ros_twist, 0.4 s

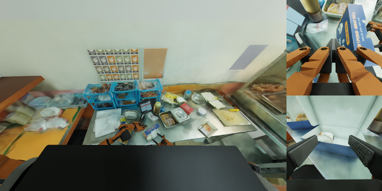R 321 -129 55, 65 70 -29, 73 -68 1, 71. L 393 -30 146, 35 -54 -77, -84 -53 -1, 0. Base. Camera 56 -1 961, 69 0 -73, 0 -100 1

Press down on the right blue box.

right_twist: {linear: {x: 0.003, y: 0.004, z: -0.015}, angular: {x: 0.00, y: 0.00, z: 0.03}}
right_gripper: {position: 0.072}
left_twist: {linear: {x: 0.000, y: 0.000, z: 0.000}, angular: {x: 0.00, y: 0.00, z: 0.00}}
left_gripper: {position: 0.000}
cmd_vel: {linear: {x: 0.000, y: 0.000}, angular: {z: 0.000}}
